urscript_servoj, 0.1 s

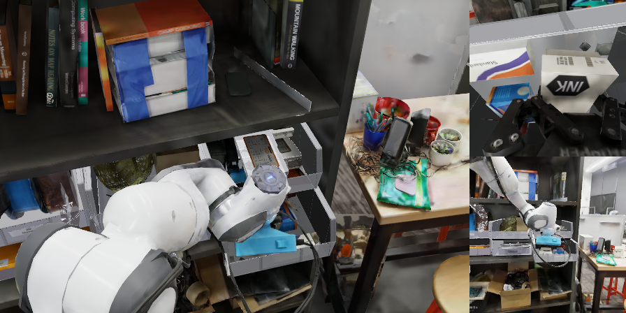R joints 27 2 -30 -131 32 146 -60, 583 5 42, 28 24 -93, -54 84 6, 77. Camera -135 -309 1013, 67 33 -67, 44 -90 0
servoj([0.4692, 0.0307, -0.5213, -2.2863, 0.5577, 2.5498, -1.0516])
rq_move(34)

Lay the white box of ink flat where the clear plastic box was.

servoj([0.4643, 0.0329, -0.5231, -2.2814, 0.5460, 2.5418, -1.0473])
rq_move(151)
